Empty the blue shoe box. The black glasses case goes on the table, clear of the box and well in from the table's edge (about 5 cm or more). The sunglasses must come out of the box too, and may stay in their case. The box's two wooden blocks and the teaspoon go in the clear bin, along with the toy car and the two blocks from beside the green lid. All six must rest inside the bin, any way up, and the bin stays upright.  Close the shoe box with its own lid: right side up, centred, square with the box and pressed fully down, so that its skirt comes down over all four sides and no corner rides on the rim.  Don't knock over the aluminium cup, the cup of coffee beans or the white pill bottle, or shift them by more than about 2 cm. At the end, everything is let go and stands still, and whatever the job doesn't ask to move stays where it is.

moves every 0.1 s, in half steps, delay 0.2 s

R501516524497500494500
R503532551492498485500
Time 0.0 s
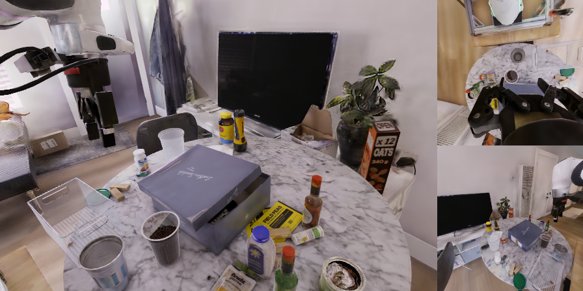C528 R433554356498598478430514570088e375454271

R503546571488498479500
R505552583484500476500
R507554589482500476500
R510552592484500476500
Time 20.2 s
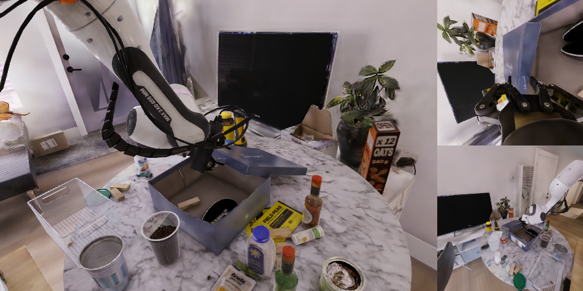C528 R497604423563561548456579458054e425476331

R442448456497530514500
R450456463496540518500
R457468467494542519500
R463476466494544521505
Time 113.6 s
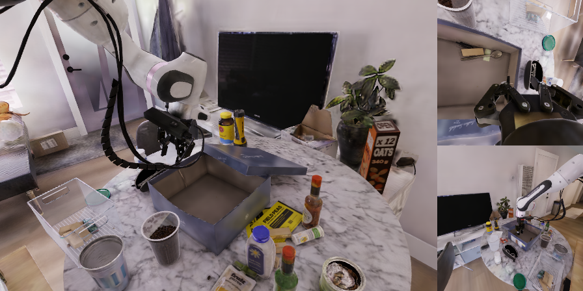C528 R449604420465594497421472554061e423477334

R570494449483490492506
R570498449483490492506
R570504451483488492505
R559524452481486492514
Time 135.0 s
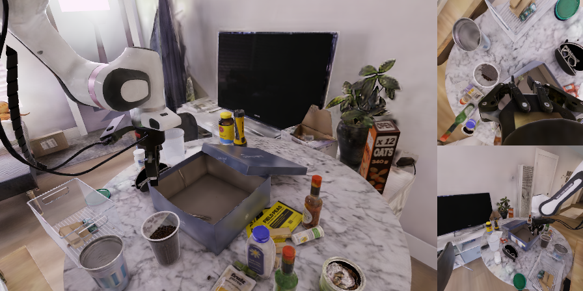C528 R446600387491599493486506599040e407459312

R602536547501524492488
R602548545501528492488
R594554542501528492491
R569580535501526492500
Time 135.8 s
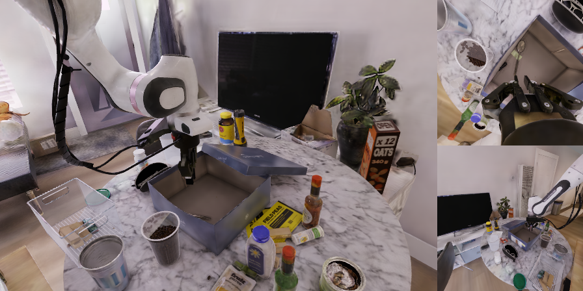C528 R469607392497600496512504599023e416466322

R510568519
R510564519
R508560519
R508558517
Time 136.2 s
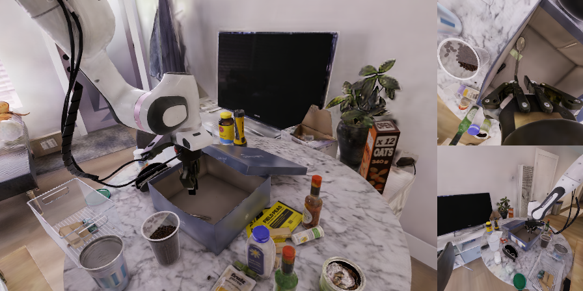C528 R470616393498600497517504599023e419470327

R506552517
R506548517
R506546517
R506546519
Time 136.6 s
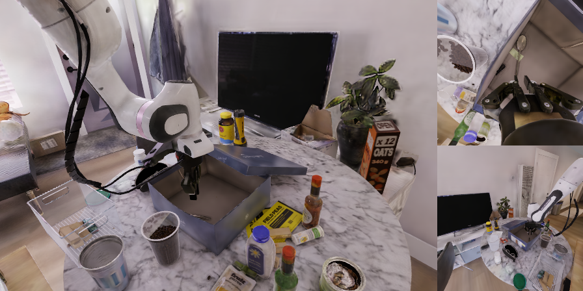C528 R470621392499600496517504599023e421473329

R504546517
R504540517
R504534517
R504528519
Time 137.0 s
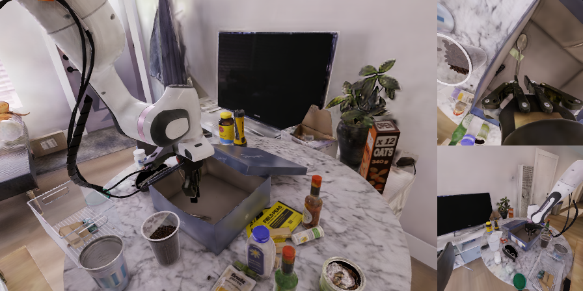C528 R470624392499600496517504599023e422474331

R504526519
R502524516
R501520512
R499512506
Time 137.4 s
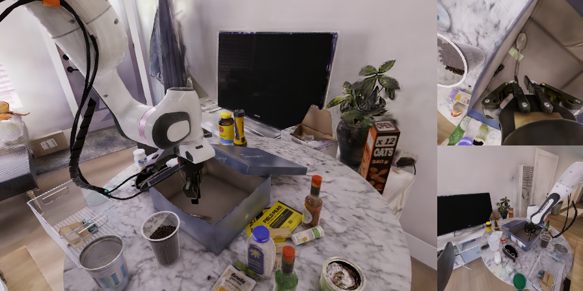C528 R471626393499600496517504599023e422476332

hold
R500496498
R500492498
R500492496
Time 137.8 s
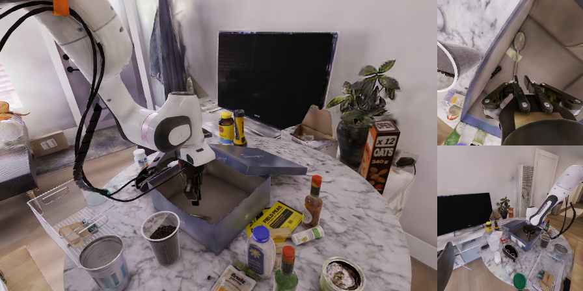C528 R471629395499600496517504598023e423478334

R498494496
R496494496
R496494496
R496494496
R496494496
R496494496
R496496496
R497496494
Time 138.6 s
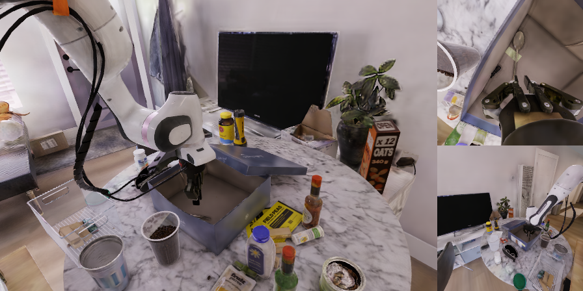C528 R471628395499600497518503598023e423478334

R497498494
R496498496
hold
hold
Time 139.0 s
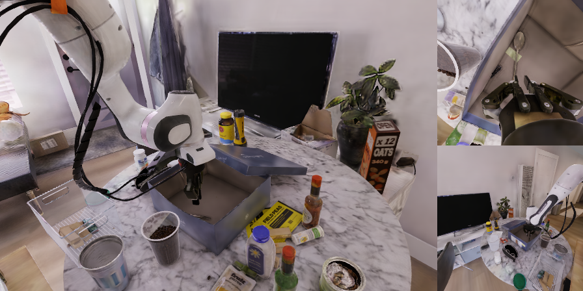C528 R471628395499600497518503598023e423477334

hold
hold
hold
R505522492494508501500
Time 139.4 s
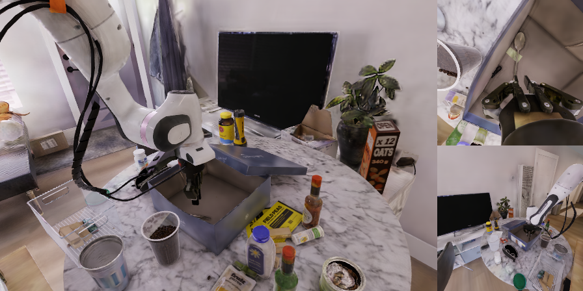C528 R471628395499600497517503598023e423477334

R510538485490514501500
R514550483488518501500
R515552492490516501500
R514554501492514501500
R513550507494512499500
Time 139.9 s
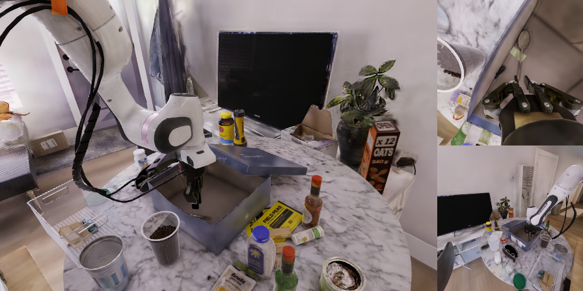C528 R471631391498600493521508597023e423478335

R513548509494510499500
R513542509496510498500
R511540511496508498500
R511538511498508498500
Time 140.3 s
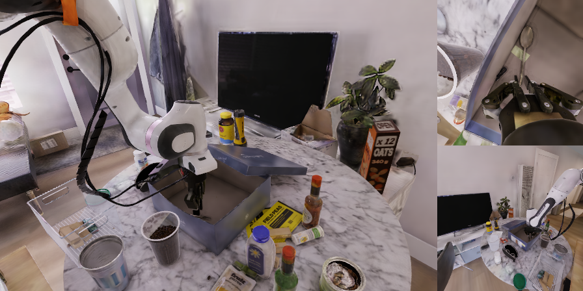C528 R471635390496599491523510597023e424481337

R511538513498506498500
R511540511498506498500
R509536511500506498500
R509532511500506498500
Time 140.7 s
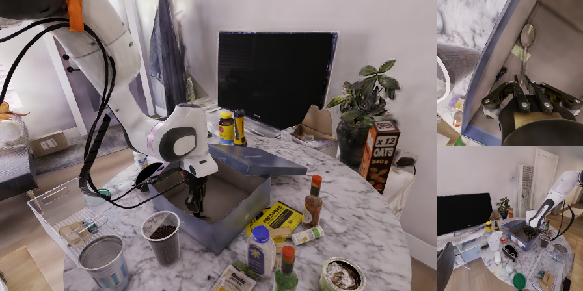C528 R472637390496599490524511597023e425483338

R509528511500506496500
R509526511500506496500
R511524513500506496500
R511524513500506496500
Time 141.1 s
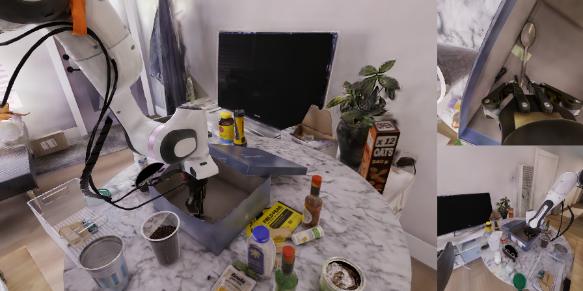C528 R472638389496599490524511596023e425484339

R509522511
R507516509
R505508507
R504500504
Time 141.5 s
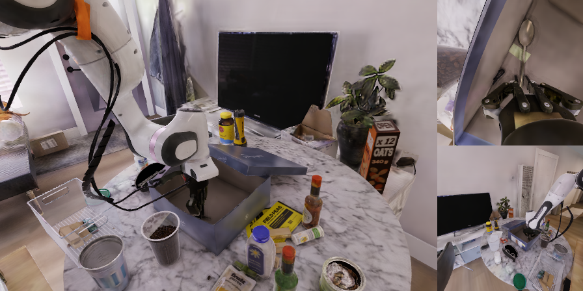C528 R472641390497599490526511596023e426486340

R504500502
hold
hold
R500500496
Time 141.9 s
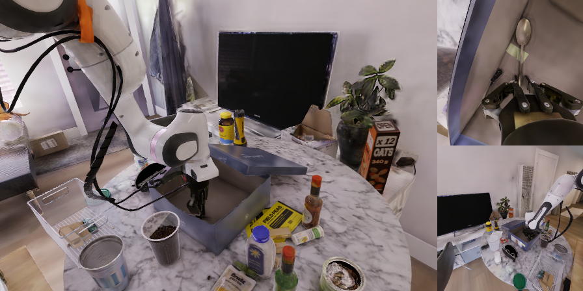C528 R473641391497599490527510596023e426487341

hold
hold
hold
hold
hold
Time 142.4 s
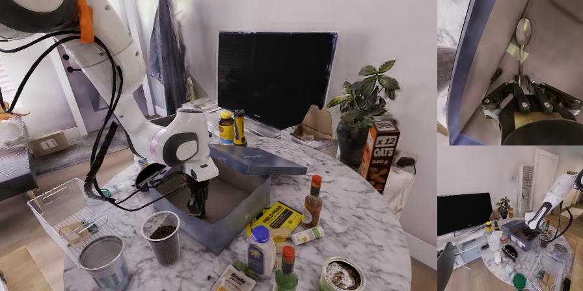C528 R473641391497599490527510596023e426487341

hold
R500500496500500500476
R500500496500500500476
R500500496500500500479
R498500498500500502490
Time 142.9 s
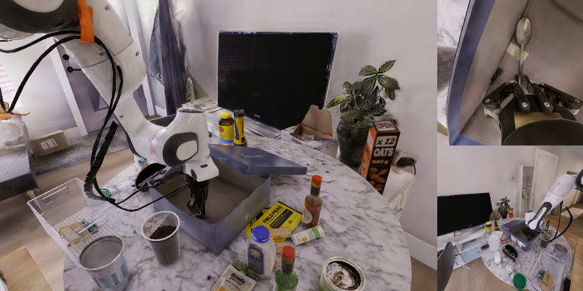C528 R473641391498599490527510596011e426487341

R496498500500500502493
R496498500500500502493
R496498500500500502493
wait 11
R503492506
R509486513
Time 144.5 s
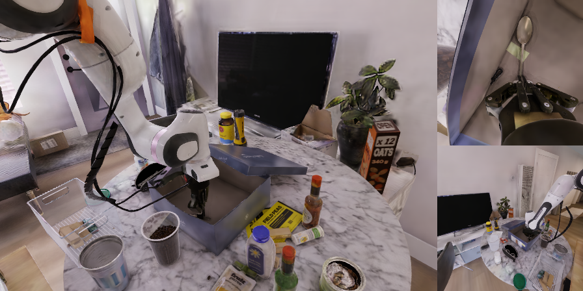C528 R473641391497599490527511596007e426487341

R516448522
R523412533
R525378535
R523358531
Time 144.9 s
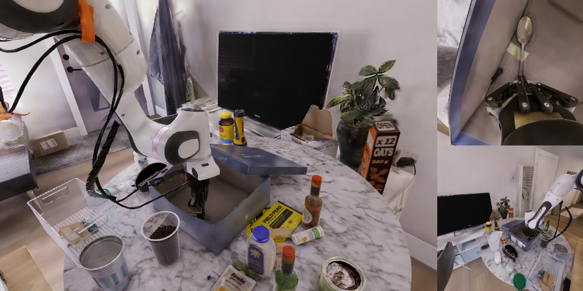C528 R473640392496599489527512596007e426486340

R522346522505500492493
R521344514507504489493
R508342505512508485493
R492342495514512481493
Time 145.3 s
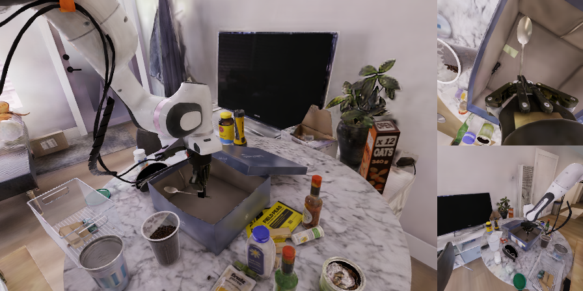C528 R476621397496599490527511596007e423478334

R458376481514512481493
R428410472514512481493
R409440466514512483493
R430466473512508485493
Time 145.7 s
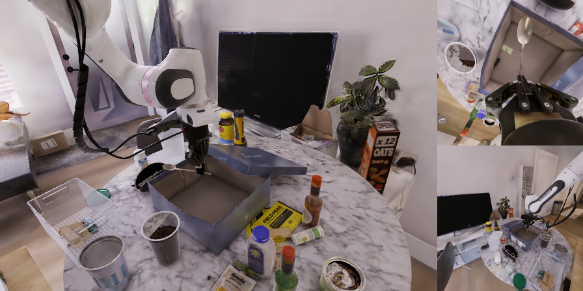C528 R475601398501600496532503595007e416467324

R430478479514508485493
R429484487514508485493
R416488493516510486493
R434488497513508487493
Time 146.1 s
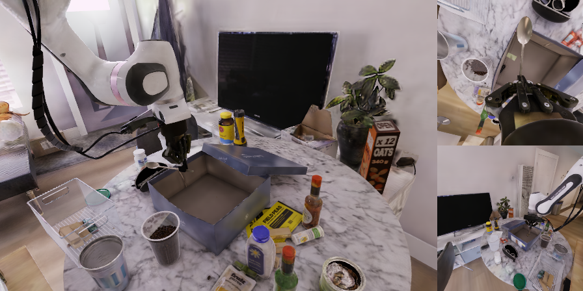C528 R463597394506600499535499594007e409460316

R430484495515508488493
R426482492517508488493
R415482489517508488493
R432482493515506492493
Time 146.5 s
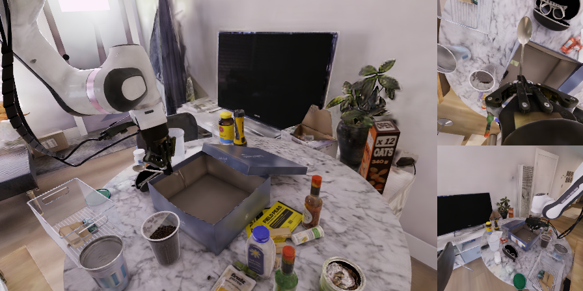C528 R452598393511599501538495592007e404458312

R426480492517506492493
R422478494519506490493
R408480492519508490493
R424482496517506494493
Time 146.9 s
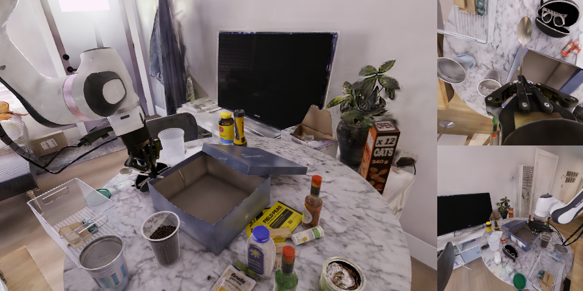C528 R442598390516599504540490591007e401456307

R420480498517506494493
R418480497519506492493
R406480496521508492493
R422482500519506494493
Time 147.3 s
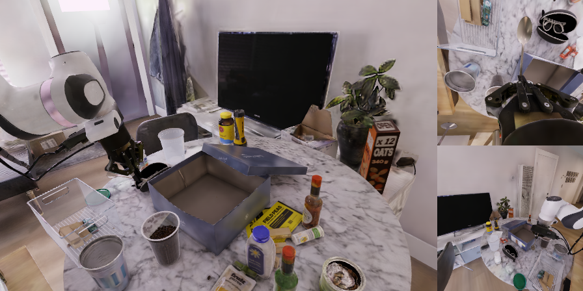C528 R430597387521597507543484589007e398454302

R418480497519506496493
R414480497519506494493
R402480496519506494493
R420482498517504496493
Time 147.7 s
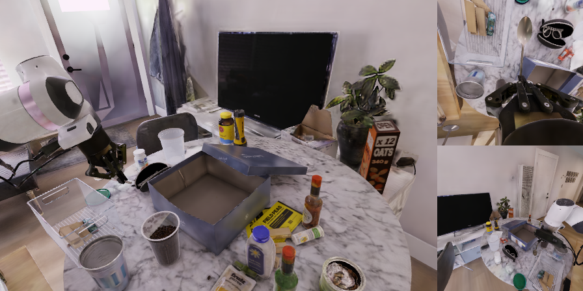C528 R421597385525596510545479587007e395453299

R418486495517504496493
R416490493517506496493
R404494492517506494493
R424492494515504495493
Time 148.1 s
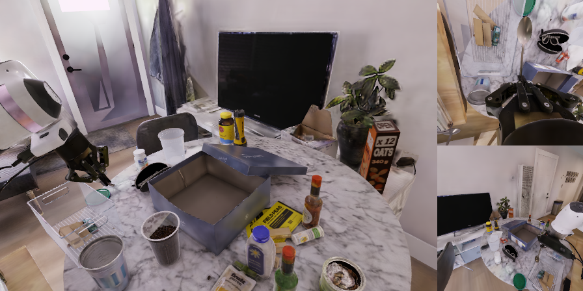C528 R410597384529595514546473585007e392452296

R445522492513506493493e380512510
R470512501515506494493
R472538503517510494493e331534524
R464558502519510494493e295556535
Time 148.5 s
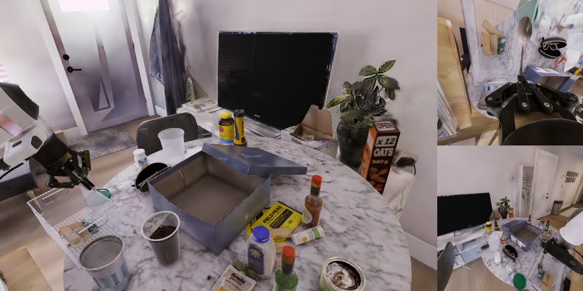C528 R399599382532593517546469583007e386453295

R468584501519510492493e278578561
R476610497517508490493e270600586
R488622495515506490493e281610598
R499634494511504489493e297620611
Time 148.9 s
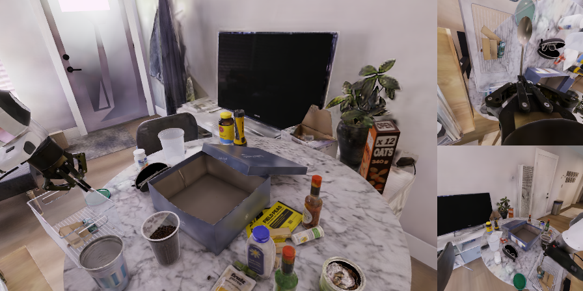C528 R395601383534592520549465579007e372456298

R505636494509502491493e325624616
R508626499507498493493e354620611
R507606509507496495493e387608597
R506572523509494495493
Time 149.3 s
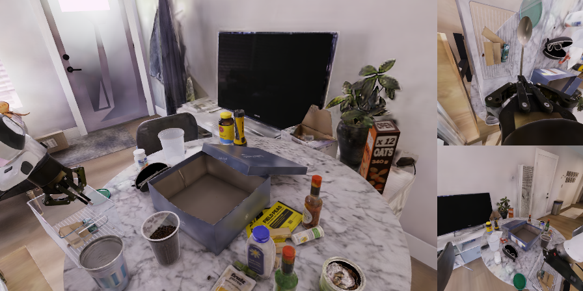C528 R394613380536591520551462577007e356463305

R498540540512492497493
R486518555514492499493
R478508560516490502493
R476506560516492504493
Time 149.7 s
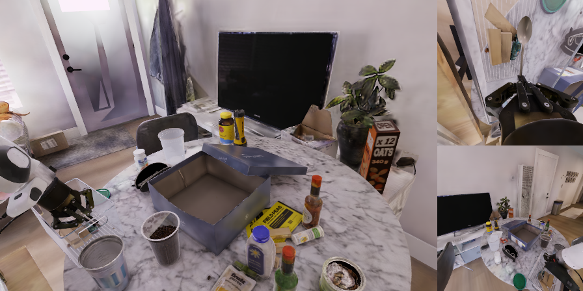C528 R398627374540590516551463578007e345474317

R474506560516492504493
R476508558516492504493
R476502560516494504493
R476496560518494504493
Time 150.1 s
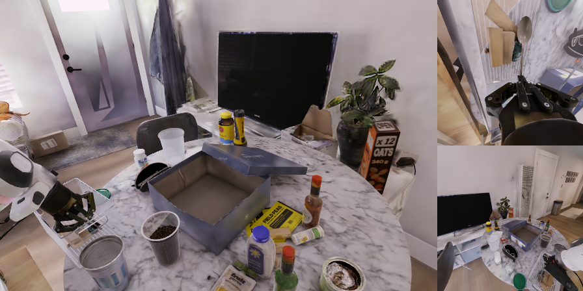C528 R398629375540590516550463578007e343477319

R474492560518494504493
R472490557517494506493
R472490557517494506493
R472488557517494506493
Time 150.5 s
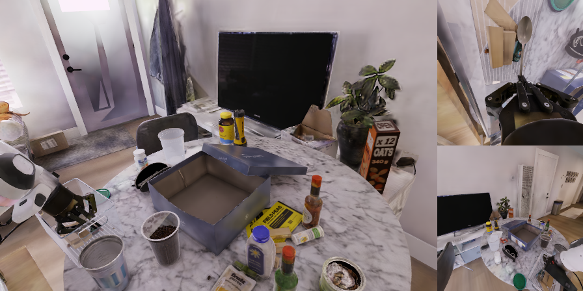C528 R398630375541590517550463578007e342478320

R479490548514496503493
R487494533508498503514
R492498517504498500509
R495498506502500500509
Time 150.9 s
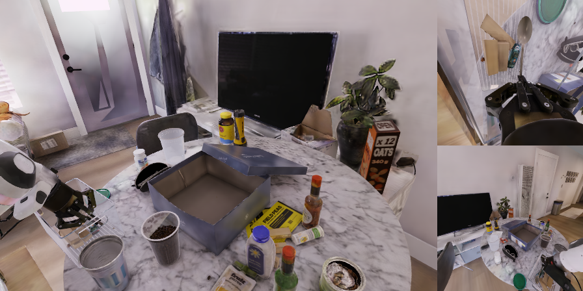C528 R395629381539589523549459577007e342479320

hold
R500500496
R500500496
R500500496
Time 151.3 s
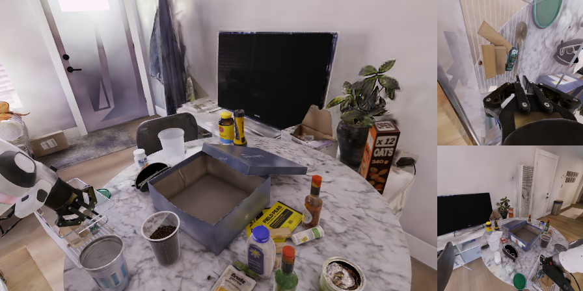C528 R395629383538589524549458577015e341480321

R500500496
R500500496
R500500496
R500500496
R500500496
R500500496
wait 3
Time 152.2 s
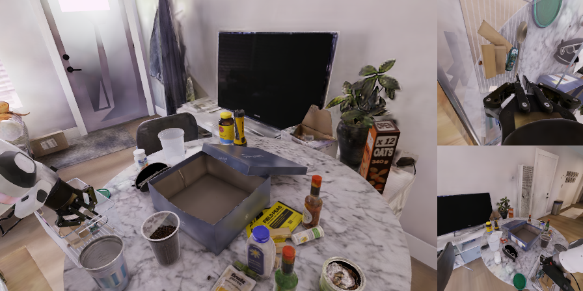C528 R395629382538589524549458577015e341479320

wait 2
R492460495
R487420489
R486386484498498500500
R476374475494496503500
R475394467479484504500
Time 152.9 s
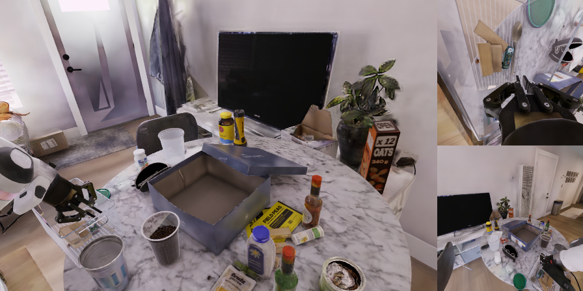C528 R396620384542587527547454575015e342475312

R480418462468472503500e585418396
R490442463460462500500e582436428
R499454470456456497500
R511466473456454495505
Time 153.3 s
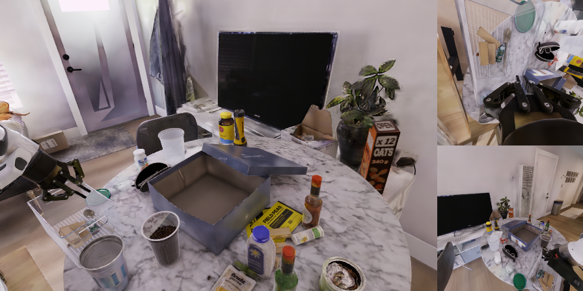C528 R393605384541587527540456580015e347465295

R521472476456454495505
R532478483454452493505
R539480490455452491500
R551484497455452491500
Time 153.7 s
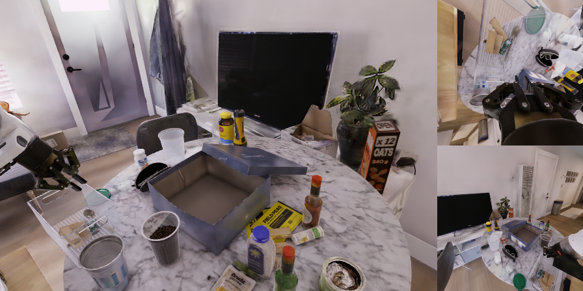C528 R393597383540589521521469593021e354460288

R558488502455452491500
R568492507455452491500
R575496510453450491500
R581500513453452491505
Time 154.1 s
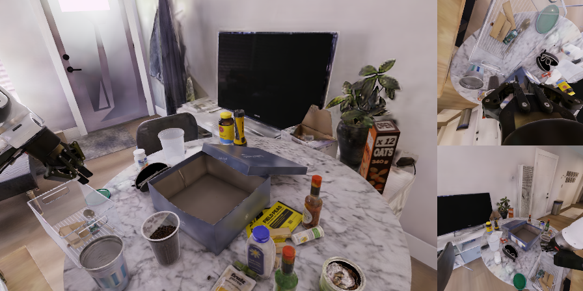C528 R399592385542590516498484599022e360458289

R583502513452452493505
R581504513454452493506
R577504512454452493500
R575504514454452493500
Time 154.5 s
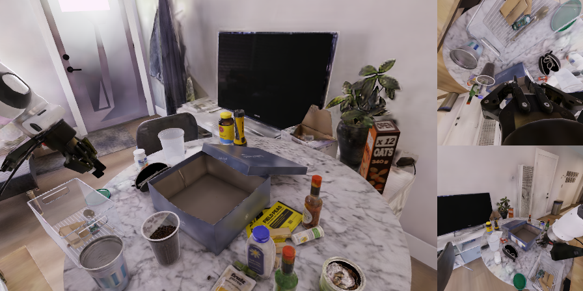C528 R409590388545589510475502597027e366456295

R573504514454452493500
R575502516456452493500
R575500516456452493500
R577500518456452493505
